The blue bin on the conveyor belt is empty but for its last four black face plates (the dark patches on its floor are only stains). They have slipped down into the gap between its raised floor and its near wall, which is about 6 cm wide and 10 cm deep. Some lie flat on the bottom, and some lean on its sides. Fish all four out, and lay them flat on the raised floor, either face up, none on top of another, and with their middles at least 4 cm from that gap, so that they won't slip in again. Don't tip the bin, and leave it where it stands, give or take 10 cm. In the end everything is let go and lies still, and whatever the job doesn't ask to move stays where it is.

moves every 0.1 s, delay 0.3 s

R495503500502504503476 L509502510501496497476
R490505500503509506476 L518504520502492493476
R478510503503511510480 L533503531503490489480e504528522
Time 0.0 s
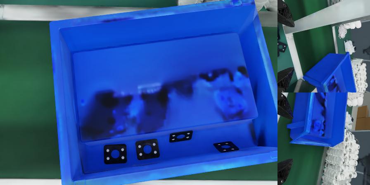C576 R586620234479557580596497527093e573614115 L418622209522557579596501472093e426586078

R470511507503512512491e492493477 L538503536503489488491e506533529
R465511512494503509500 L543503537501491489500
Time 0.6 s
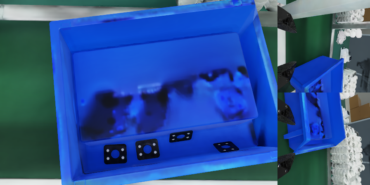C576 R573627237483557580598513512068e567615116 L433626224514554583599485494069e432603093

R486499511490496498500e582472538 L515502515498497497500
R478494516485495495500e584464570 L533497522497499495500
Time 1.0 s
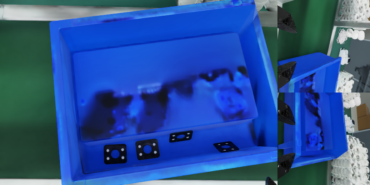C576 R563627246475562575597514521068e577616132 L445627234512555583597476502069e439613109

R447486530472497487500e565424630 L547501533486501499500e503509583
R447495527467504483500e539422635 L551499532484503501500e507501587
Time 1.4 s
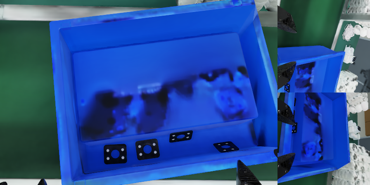C576 R549627254471567569595513528068e590611147 L458628243512564576596472509069e441619130

R480518513471514475500e491431593 L541511516478504514500e375398627
R497514507482509479500e496447558 L529523511476500520500e418375631
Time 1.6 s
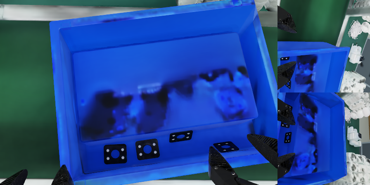C576 R540624258469569565594515530068e594606158 L465628247512570571596472511069e442619141

R505506504494503489500e503469525 L513529512475495526500e461359626
R505502502499501497500 L496529515479491527500e490376601
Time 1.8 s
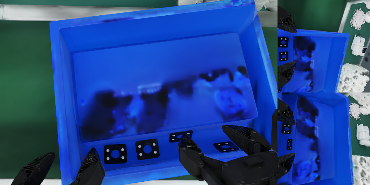C576 R528625262479584551597512520068e594595178 L481621254519574565595470506069e423612161

R502501500 L482524520484488527500e509392578
Re506491503 L472515521492489521500e509426547
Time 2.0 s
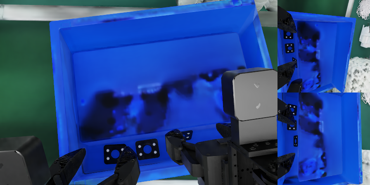C576 R527627263491590543599503515068e593586188 L490621254521579558596472503069e413602175

Re506491503 L477504517499494512500e505463519
L491501506500499504500
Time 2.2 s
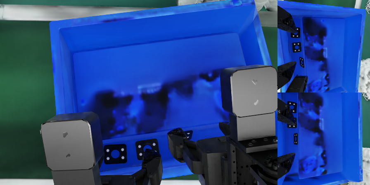C576 R529628264494590542599500514068e595583190 L497626253511589545599485506069e412582194

hold
hold
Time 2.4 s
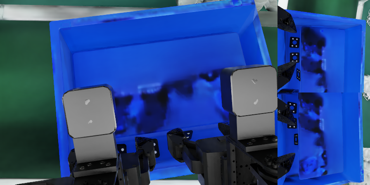C576 R529628264494591542599501513068e595583190 L493628257498591541599496513069e414570202

hold
hold
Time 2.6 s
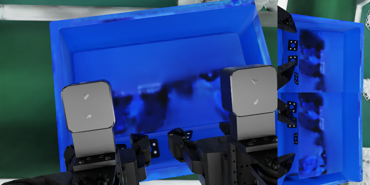C576 R529628264494590542599500514068e596582190 L491628258495591541599500514069e414568203

hold
hold
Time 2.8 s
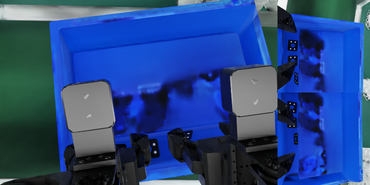C576 R529628264494591542599500514068e596582190 L491628258495591541599500514069e414568203

hold
hold
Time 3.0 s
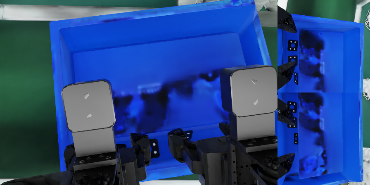C576 R529628264494591542599500514068e596582190 L491628258494591541599500514069e414568203

R500516498496500499500 L500512497496500499500
R499533495491499498500 L500525494491500499500
R499549494491499498500 L498540492489499499500
R500555497493500499500e493502503 L499547493489499499500e507503502
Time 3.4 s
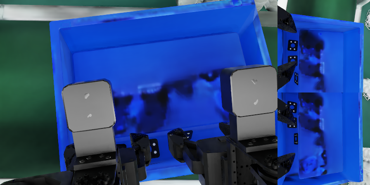C576 R529629264494591541599500514068e595582190 L491629258495591541599499514069e414568203

R502547497494500499500e496500502 L498552494491499499500e509504502
R504533500497500498500 L496550498494499501500
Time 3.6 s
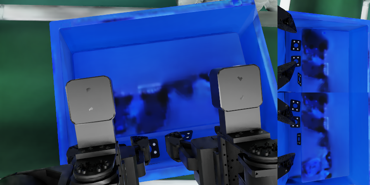C576 R528636263495593536599500515068e594582191 L491634257496594534599499513069e415569203

R501514502 L497540499496500501500
R500506499 L498530499
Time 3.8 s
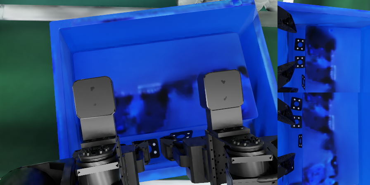C576 R528647262494595531599501515068e592583191 L492645255498596527599498514069e416570203

L498514500
L499506498
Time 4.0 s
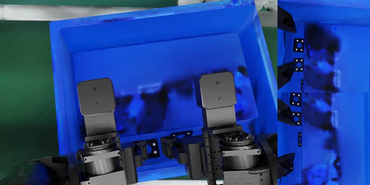C576 R528652262495595530599501515068e592583192 L491654255497597524599499514069e418571203

hold
hold
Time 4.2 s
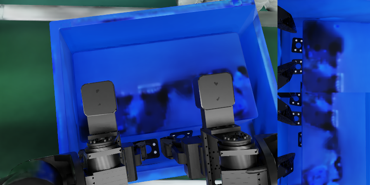C576 R528653262495595530599500515068e591583192 L491658256497597523599500514069e420573203

hold
hold
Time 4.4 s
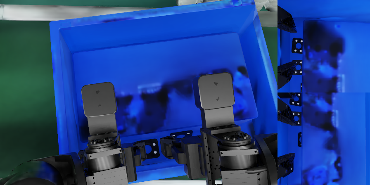C576 R528653262495595530599501515068e591583192 L491659255497597523599500514069e420573203

hold
hold
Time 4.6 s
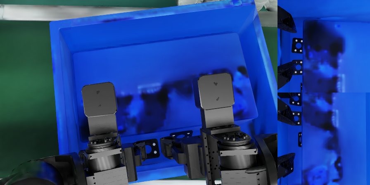C576 R528653262495595530599500515068e591584192 L491659255497597523599500514069e420573203

hold
R501509500496500499500 L499506498495502499500
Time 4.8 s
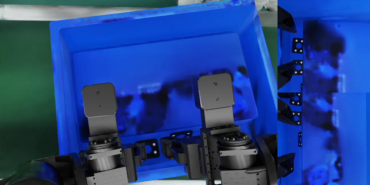C576 R528653262495595530599500515068e591584192 L491659255497597523599500514069e420573203

R501518499491500498500 L499513497490504499500
R500531501490500498500 L497527499488504499500
R500541504490500498500 L498540498488505499500
R502538504493501498500 L497540498492503500500
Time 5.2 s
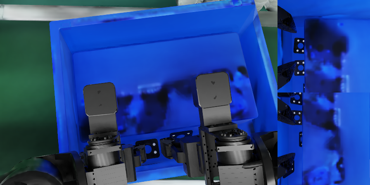C576 R528656262496597525599500515068e589583193 L491662254498599517599500512069e421573203

R502528506 L498534498496501501500
R501517505 L499522499
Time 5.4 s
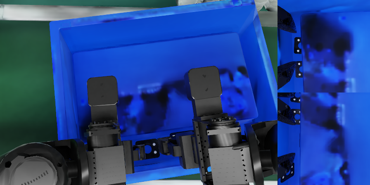C576 R528664262496598518599501516068e584583196 L491668254500600509600499508069e426574205

R501510502 L499513499
R500503502500500500477 L499505500499500500477
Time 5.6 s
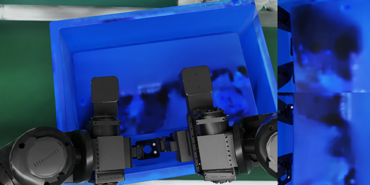C576 R528671262497599514599500515068e579583198 L491675253501600504600499506069e431576205

R501500502500500500477 L500502499499500500477
R500498502501500500482 L500500499500500500482
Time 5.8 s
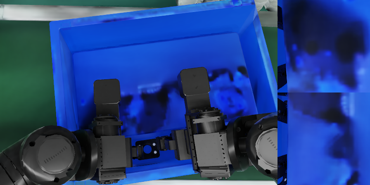C576 R528674263498599514599500515068e577583198 L490679253500600503600500506069e433577205

R500498502501500500493 L499501499500500500493
R500499502500500500493 L499501499500500500493
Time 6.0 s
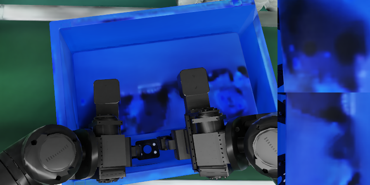C576 R528675263498599513599500515058e576583199 L490680253500600503600500506059e434577205

R501499502500500499493 L499501499500500500493
R501499502 L499499499
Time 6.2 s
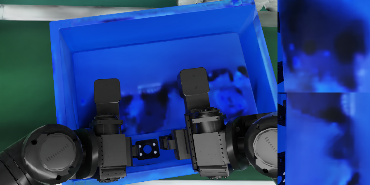C576 R528675263498599514599500515053e576583199 L491680253500600503600500506053e435577205

R500499502 L499497499
R500499502 L500497499
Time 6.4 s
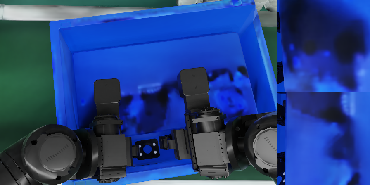C576 R528675263498599513599500515053e576583199 L491680253500600503600500506053e434577205

R500499502 L501498501
L501498501
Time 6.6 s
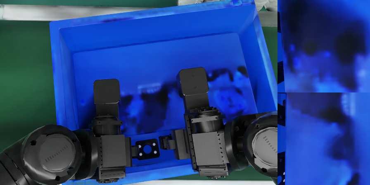C576 R528675263498599513599500515053e576583199 L490680253500600503600500506053e434577205

L501498501
L501498501
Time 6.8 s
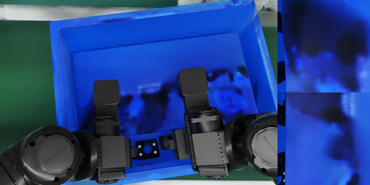C576 R528675263498599513599500515053e576583199 L490680253500600503600500506053e434577205

L501498501
L501498502
L501499501
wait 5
R501485496501500500486 L500487500500500500486
R502472491 L500475499
R499458489502500502490 L501458500502499500490
R498450489503500502490 L501447498503497500490
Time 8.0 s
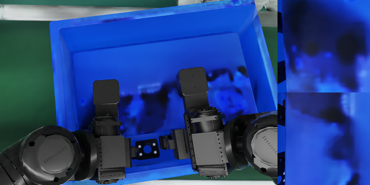C576 R528674263499599514599499515053e577583199 L490679253500600502600500506053e433577205

R498445495 L503442500504497499490
R498446499 L501443503505496499490
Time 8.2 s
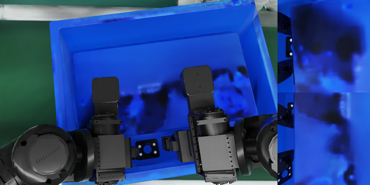C576 R529667262499599515599498514053e581582197 L490672252499600503600501507053e430575205

R496463517500499501505 L499461520504497499490
R493481533 L498480536
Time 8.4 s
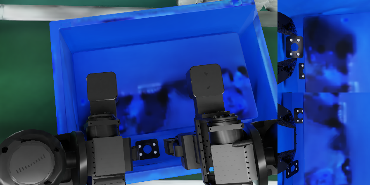C576 R529656260499599517599499514053e586582196 L490661252499600505600501509053e425571205

R494502537e472473523 L496498544501498501490
R494513535e467474521 L496507545
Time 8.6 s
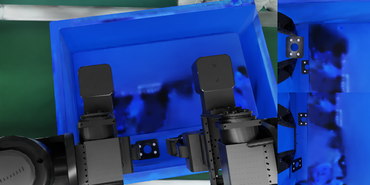C576 R529646261498599517599500514053e586578198 L490651254499600508599500512053e422568206

R500517525500500498508 L496514535501498501505
R499516515 L494515527
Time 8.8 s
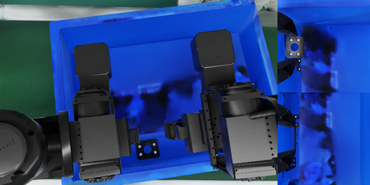C576 R528643266497598517599500515053e583575201 L490648259499600509599500512053e423566207

R499515509 L496513515
R499512507 L497509508
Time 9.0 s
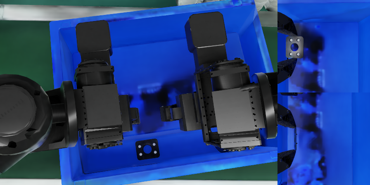C576 R526647275497598518599500515053e575569206 L490650270499600510599499513053e433564210

R499509505 L498505503
R501511502 L499503501
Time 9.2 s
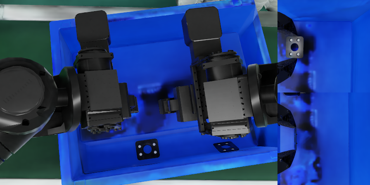C576 R526650279497598518599500514053e571567208 L489653275499600510599499514053e438564210

R502510498
R502507496
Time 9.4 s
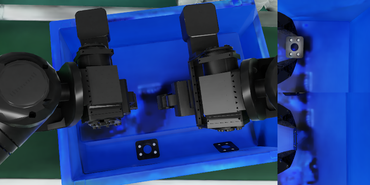C576 R525651281497598518599500514054e567566208 L489654276499599510599500515053e441564211

R502505495
R502505495
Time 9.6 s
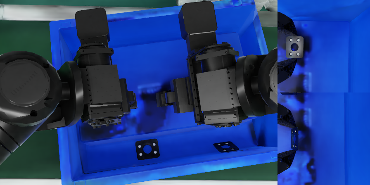C576 R525652282497598519599500514054e565565209 L488654276499599510599500515053e441564211

R501505495
R501505495
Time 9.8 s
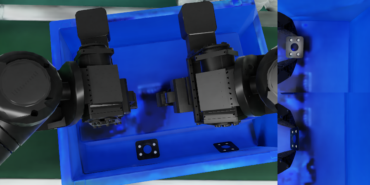C576 R525652282497598519599500514054e565565209 L489654276499599510599500515053e441564211

R501505495
R501504496
R500503497
R500502498
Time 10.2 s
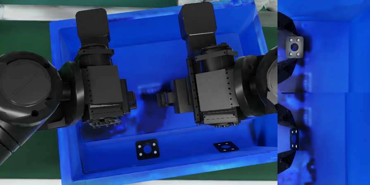C576 R525652282497598518599500514054e565565209 L488654276498599510599500515053e442564211

hold
hold
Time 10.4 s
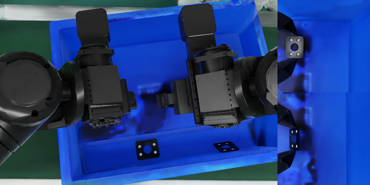C576 R525653282497598518599500514054e565565209 L488655276498599510599500515053e442564211

hold
hold
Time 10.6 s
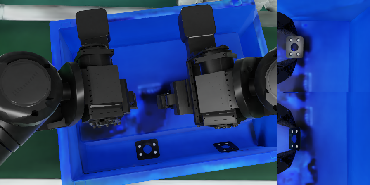C576 R525653281498598518599500515054e565565209 L488655276498599510599500515053e442564211

R500499500500500500515 L500499500500500500516
R500499500500500500515 L500499500500500500516
R500490500500500500511 L500491499500500500512
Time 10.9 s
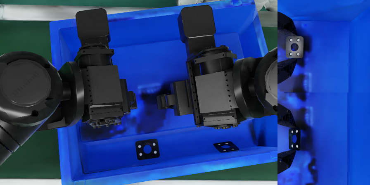C576 R525653281498598517599500515054e565565209 L488655276498599510599500515053e442564211

R500481499 L500483498500500500505
R516480490 L515482487504500500500
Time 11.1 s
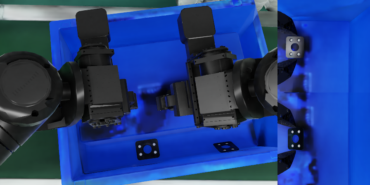C576 R525654281498599517599500515060e565566209 L488655276498599510599500515060e441564211

R533483480 L530486475506500500500
R545494474 L540497463505502499500
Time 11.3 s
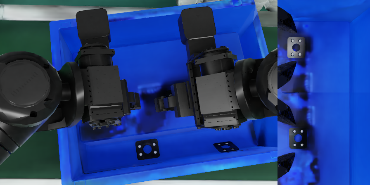C576 R526653280498599516599499515067e565566209 L488654276498600510599501514067e441564211

R541499473500500501500 L539503463505502500500
R540509475 L534516467504501500500
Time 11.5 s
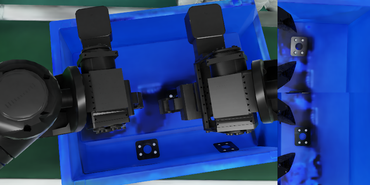C576 R530648277498599517599499515067e574567207 L491649274497599514599501516068e436564210

R539518477500500500500 L532526471503501500500
R524521487 L519528481e512510498
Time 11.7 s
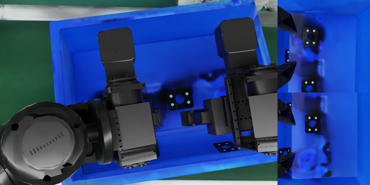C576 R540647271498599516599499515067e586570202 L499648267497598518599500515068e433566209

R510520498 L510525491e510504500
R500510502 L500513501
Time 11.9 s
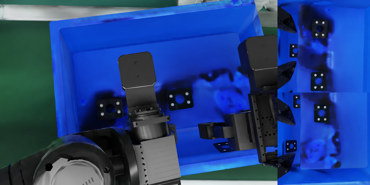C576 R548650266498599516599499515067e593573197 L505651261497598522599500515068e434569208

R500502501 L499504501
R498497502
